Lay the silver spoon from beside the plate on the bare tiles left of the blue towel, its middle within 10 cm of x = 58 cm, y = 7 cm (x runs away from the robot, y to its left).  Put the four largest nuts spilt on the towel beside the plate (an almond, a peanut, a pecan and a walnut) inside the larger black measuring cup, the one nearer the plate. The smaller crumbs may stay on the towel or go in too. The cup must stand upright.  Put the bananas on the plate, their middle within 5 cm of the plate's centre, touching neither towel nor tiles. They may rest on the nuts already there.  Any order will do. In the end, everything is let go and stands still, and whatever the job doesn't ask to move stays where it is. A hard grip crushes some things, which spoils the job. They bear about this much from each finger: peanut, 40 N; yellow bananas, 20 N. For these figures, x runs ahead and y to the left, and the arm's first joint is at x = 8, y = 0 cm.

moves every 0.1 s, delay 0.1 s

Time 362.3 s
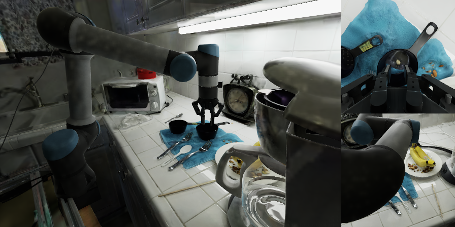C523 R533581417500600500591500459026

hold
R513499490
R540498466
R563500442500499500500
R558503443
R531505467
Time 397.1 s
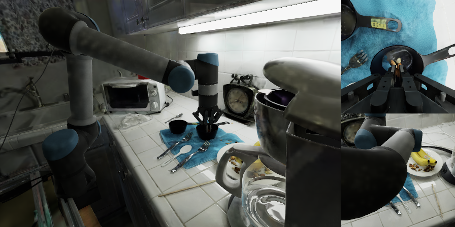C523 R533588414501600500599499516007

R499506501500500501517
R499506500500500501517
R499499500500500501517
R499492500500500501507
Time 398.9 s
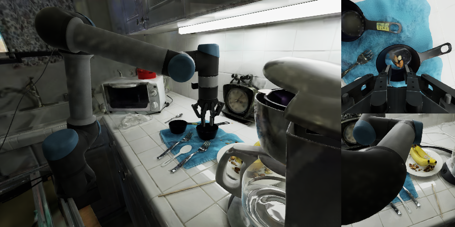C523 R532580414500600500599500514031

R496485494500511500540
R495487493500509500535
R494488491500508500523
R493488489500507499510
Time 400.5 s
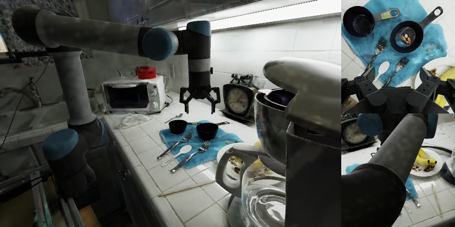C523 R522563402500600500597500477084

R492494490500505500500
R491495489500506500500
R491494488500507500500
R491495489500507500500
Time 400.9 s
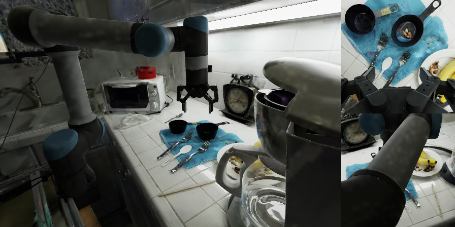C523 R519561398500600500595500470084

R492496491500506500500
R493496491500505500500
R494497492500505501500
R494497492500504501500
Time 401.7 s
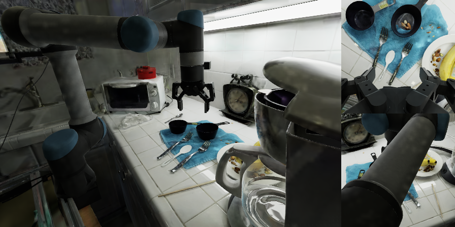C523 R515557393500600499592499460084

R496499495501505501500
R497499495500504500500
R497499495500504500500
R497499496500503500500
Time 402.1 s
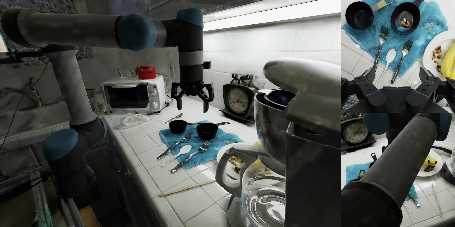C523 R514557392500600500590500456084

R497500496500503500500
R498499497500503500500
R498500497
R498500497500503501500
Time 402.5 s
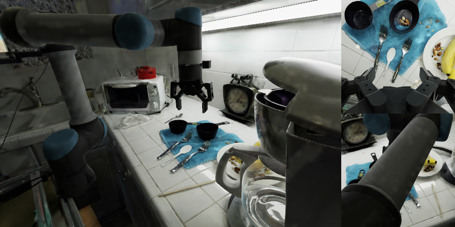C523 R513556391500600500588500453084

R498500497
R498500497500503500500
R498499497
R498500497
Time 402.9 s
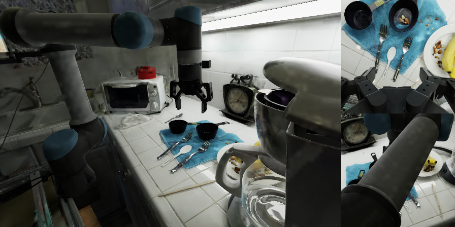C523 R513556390500600500587500450084

R498500497500502500500
R498500497
R498500497500503500500
R498501497
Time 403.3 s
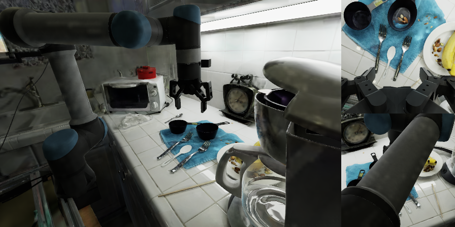C523 R512555390501600500586499449084

R498502497
R498502498
R499502499
R499502499
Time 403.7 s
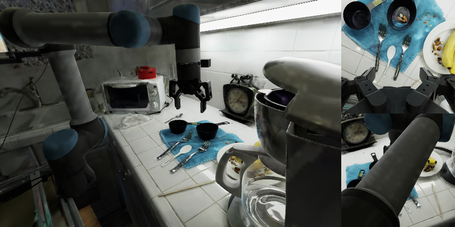C523 R512555389501600500585499448084

R499502499
hold
hold
hold
hold
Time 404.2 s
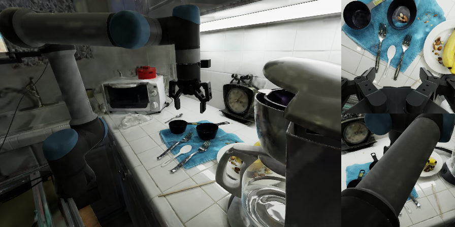C523 R512555389500600500585499448084

hold
hold
hold
hold
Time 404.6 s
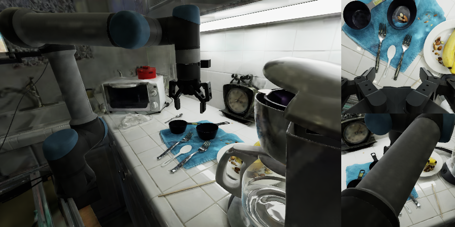C523 R512555389500600500585500448084

hold
hold
hold
hold
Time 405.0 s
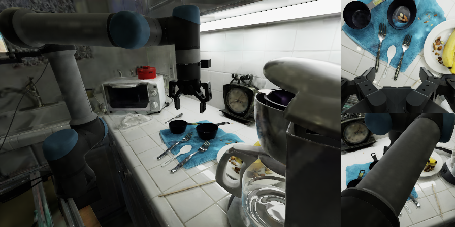C523 R512555389500600500585500448084

done
